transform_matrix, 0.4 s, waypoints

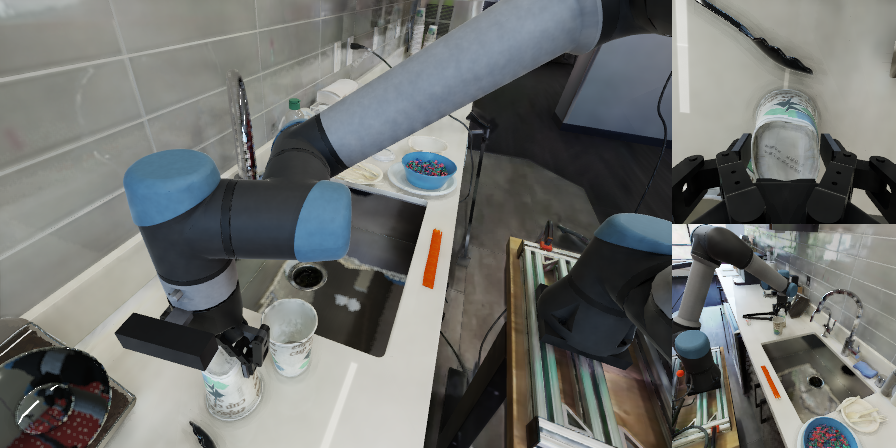R 523 376 96, -1 0 -100, 99 15 -1, 61. Camera 306 551 532, 28 -74 -61, -92 -39 5
matrix: -0.153 0.988 -0.011 0.523 0.988 0.153 -0.001 0.376 0.000 -0.011 -1.000 0.096; gripper: 0.061

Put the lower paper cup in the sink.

matrix: -0.153 0.988 -0.008 0.577 0.988 0.153 0.000 0.326 0.001 -0.008 -1.000 0.130
